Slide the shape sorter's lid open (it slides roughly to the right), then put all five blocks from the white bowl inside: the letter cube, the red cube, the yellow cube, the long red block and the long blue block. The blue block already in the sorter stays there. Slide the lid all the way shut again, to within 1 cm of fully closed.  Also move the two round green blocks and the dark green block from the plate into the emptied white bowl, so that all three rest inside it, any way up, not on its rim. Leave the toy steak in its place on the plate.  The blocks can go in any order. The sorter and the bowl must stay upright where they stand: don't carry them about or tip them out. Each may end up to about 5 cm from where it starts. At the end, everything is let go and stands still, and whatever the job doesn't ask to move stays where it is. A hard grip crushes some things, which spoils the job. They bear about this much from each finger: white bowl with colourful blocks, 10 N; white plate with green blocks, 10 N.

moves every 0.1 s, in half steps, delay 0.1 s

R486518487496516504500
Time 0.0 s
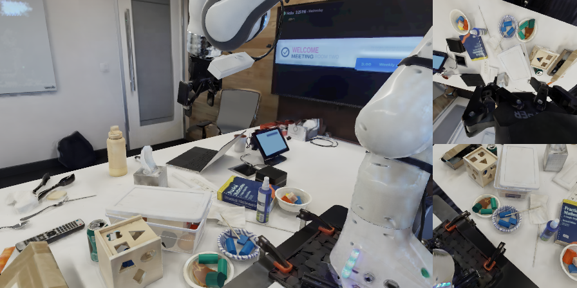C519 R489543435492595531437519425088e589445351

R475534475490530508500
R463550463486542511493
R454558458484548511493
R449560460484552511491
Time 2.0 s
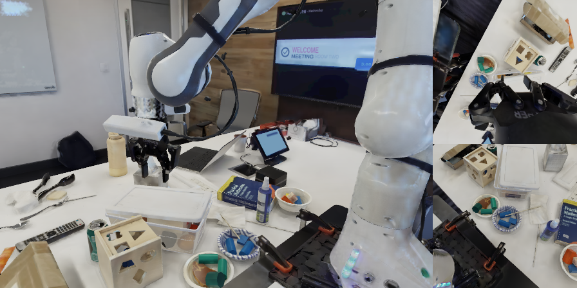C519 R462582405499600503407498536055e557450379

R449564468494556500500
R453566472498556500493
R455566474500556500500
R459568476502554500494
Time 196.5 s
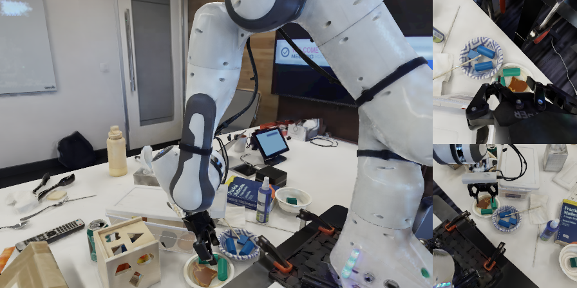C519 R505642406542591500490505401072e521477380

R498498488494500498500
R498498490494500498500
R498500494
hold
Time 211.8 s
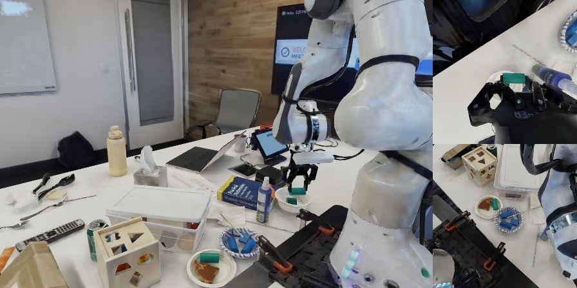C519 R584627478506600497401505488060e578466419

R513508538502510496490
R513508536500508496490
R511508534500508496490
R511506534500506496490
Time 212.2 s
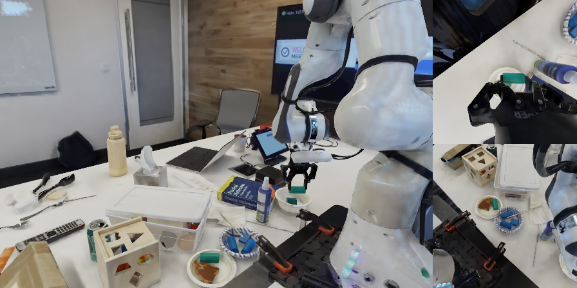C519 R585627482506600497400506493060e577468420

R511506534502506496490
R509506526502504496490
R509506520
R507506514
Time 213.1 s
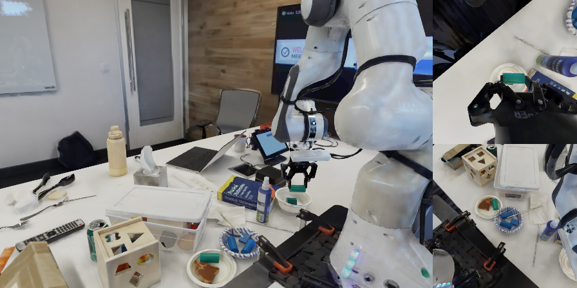C519 R587628485507600497400507497060e577470422

R500502504
hold
hold
hold
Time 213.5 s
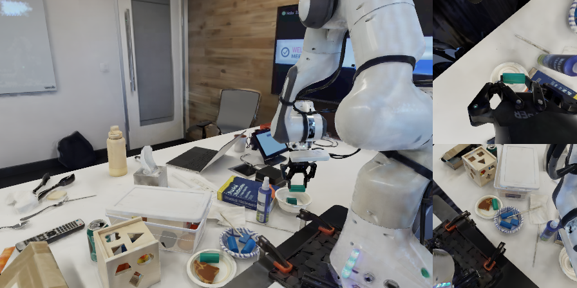C519 R587628486508600498400508497060e576470423

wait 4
R500514508495506514490
R501528516489510528490
R503544522485512539490
R509556530484512543490
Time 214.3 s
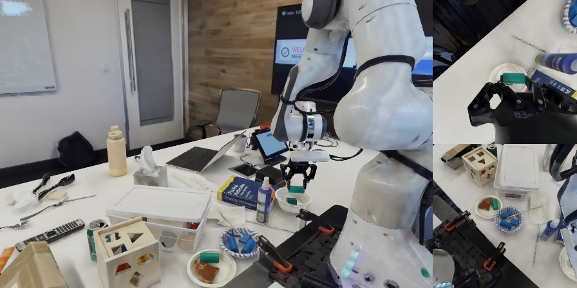C519 R586630486501600494400501501060e580472424

R507572528489508532490
R499586524495502520490
R487586516498498510490
R480580511500496506490
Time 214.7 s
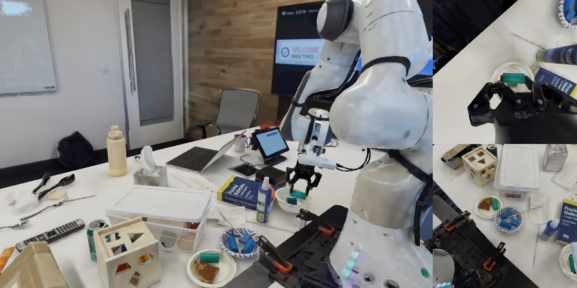C519 R590639488487598488401487507060e591479430

R483564513502498504490
R491550516506498504490
R495532516506498502514
R497518514506498502507
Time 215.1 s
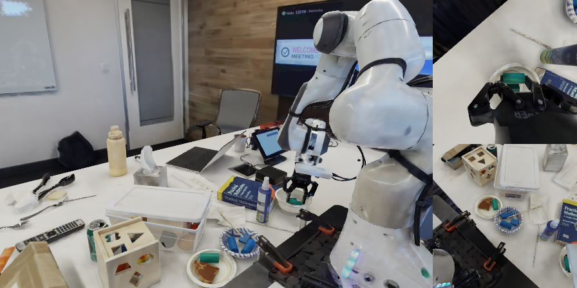C519 R588647488485598486401486507060e592487434

R498508512506498502507
R498504512506498502500
R498504510506498502500
R498504508506498502500
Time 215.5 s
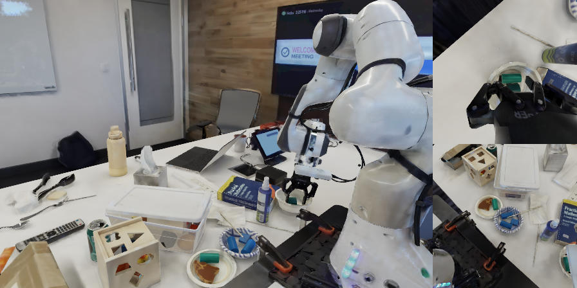C519 R588649489485598486401486507067e592488435

R498504506
R500504502
hold
hold
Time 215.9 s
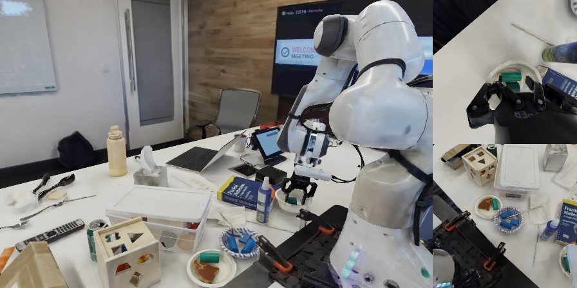C519 R587649490485598489401485506067e593489435

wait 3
R498492492
R499486484496500500500
R499450482
R499414480
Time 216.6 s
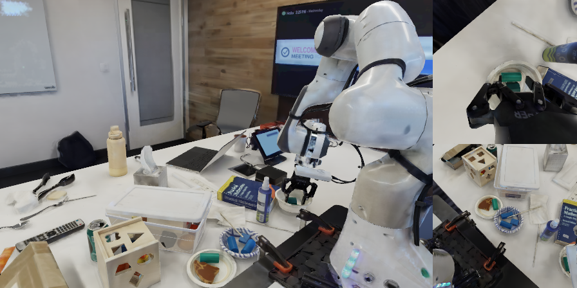C519 R587650490484598489401485506067e593488435

R492388456500500498500
R485372429502500496500
R476394399500498494500
R470420385502498492500
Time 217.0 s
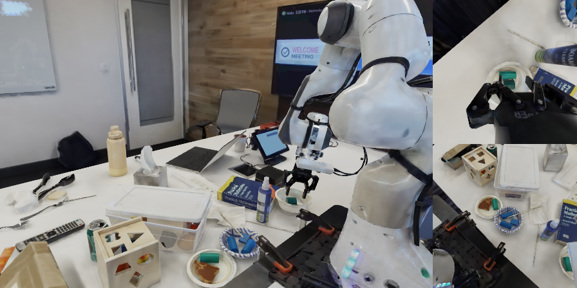C519 R586639487485598490401485505067e592480430

R470446381502500492500
R466462385502502490500
R464468389504502490500
R462470399504502490500
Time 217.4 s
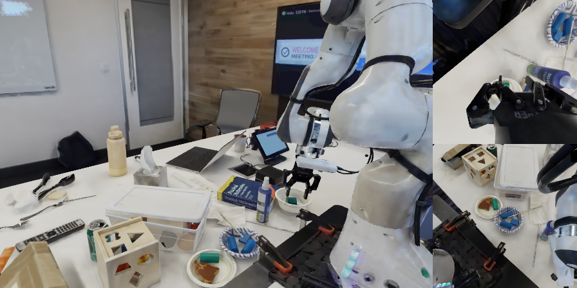C519 R582633474487599491401487503067e590470423

R452470404504502492500
R445470410504504492500
R441472418504504492500
R435474422506502492500
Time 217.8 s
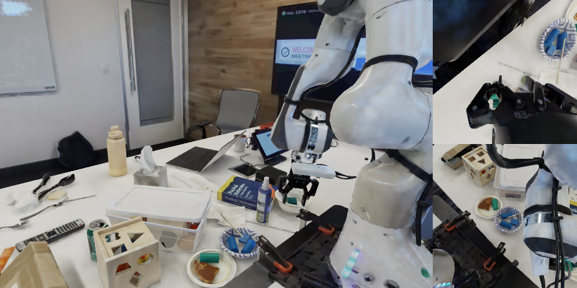C519 R575632459491599493400491502067e584466419

R431478425506502492500
R431480429506502490500
R428482433508502490506
R426482437510502490506
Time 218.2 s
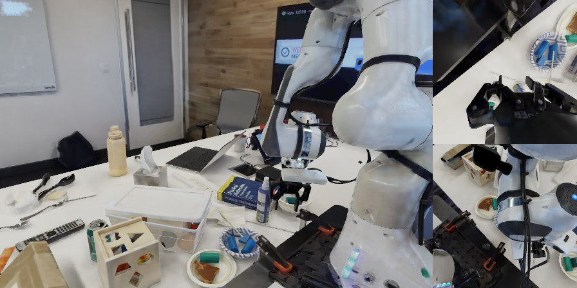C519 R564631448495600496400495500068e576464416

R428484441512502492500
R426484443512504494500
R424488445512504498500
R424490447510504500500
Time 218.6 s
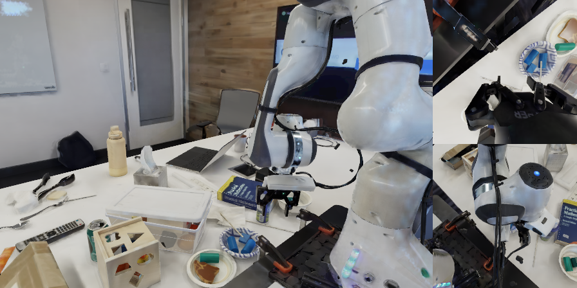C519 R552631439498600501400498499073e565464413

R422494449510502500505
R420500449510502500505
R418504449510502502500
R416506449508502502500
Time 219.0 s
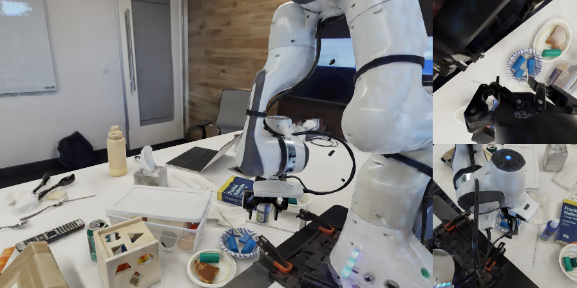C519 R541630432498600507400498498078e557464409

R416508449508504502500
R418508451508504502500
R410508453508504504505
R406508454508502504505
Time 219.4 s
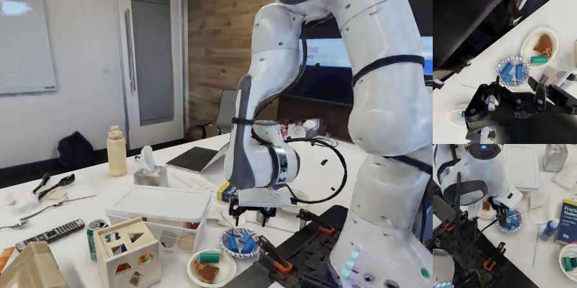C519 R529631424497599511400497498079e547467405

R408510457508502504500
R405516458510502504500
R405520458510504504500
R409524461510504504500
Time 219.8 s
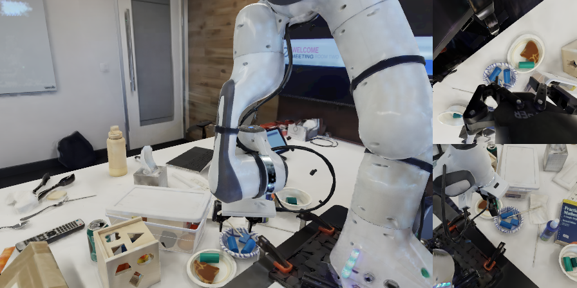C519 R517631417495599515400496496083e538469398

R431522473506504502500
R442528486504504502500
R454532498
R460534507
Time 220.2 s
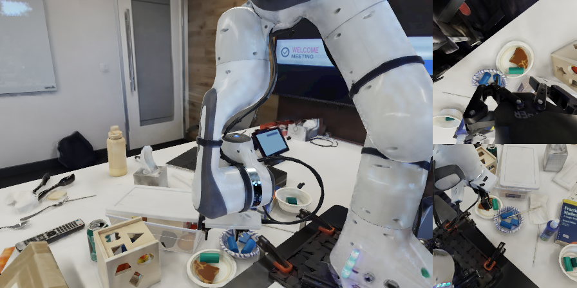C519 R507634411494598518400495495083e530473392

R464534509e463532479
R468530507e465528477
R470526501
R470524495
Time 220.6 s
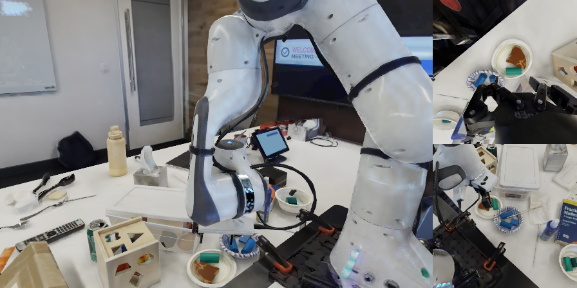C519 R504637412494598520400495497083e526477391

R470522497
R472522499
R474520499
R478516499
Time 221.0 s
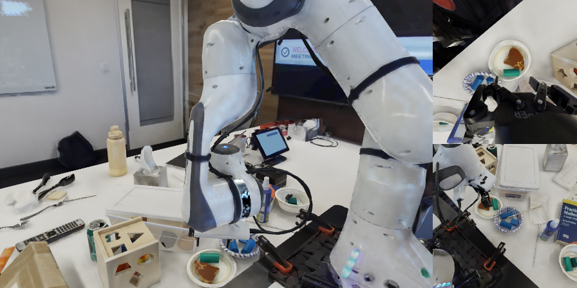C519 R502640412494598520400495497083e523479390

R482512499
R486510499
R486508497
R488506498e493500482
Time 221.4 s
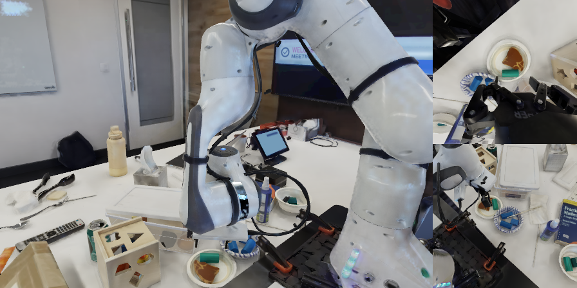C519 R501641412494598520400494497083e522480389

R488506498
R494504498
R498500496
hold
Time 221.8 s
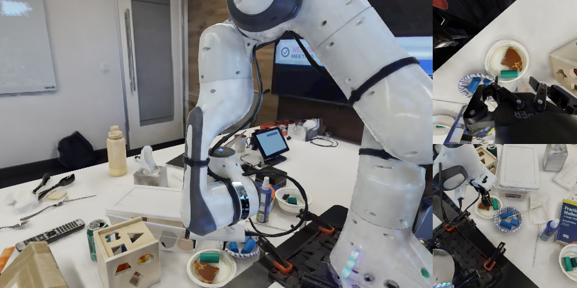C519 R499642412494598520400494498083e522480388

hold
hold
hold
hold
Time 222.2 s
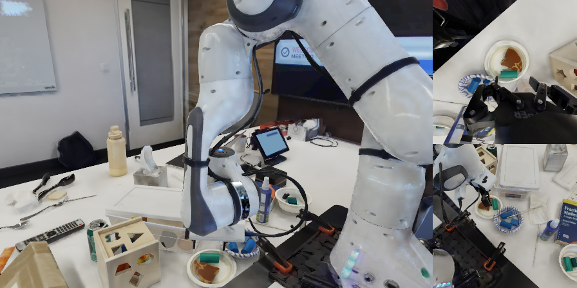C519 R499642411494598519400494498083e521480387

hold
R500502504
R502508506
R502510508
R504516510
R506520512
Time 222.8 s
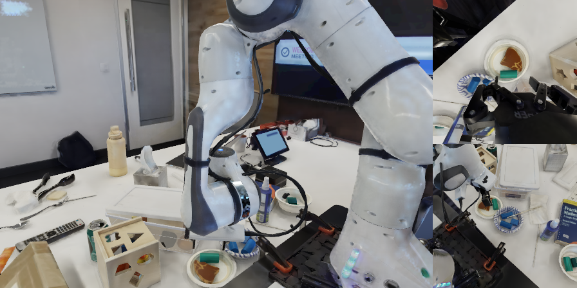C519 R499642412494598519400494497083e521480388

R505524514
R503526514e487526514
R499528514e486528511
R499526514
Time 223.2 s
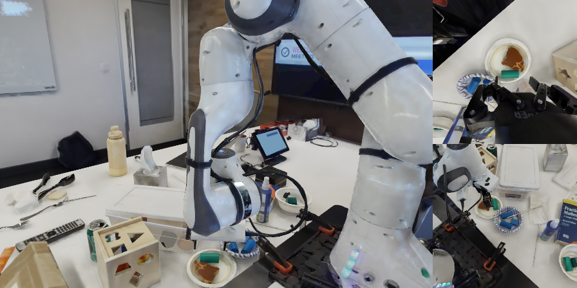C519 R500643413494598518400494497083e521481389

R500526510
R496528508
R496526508
R496528510
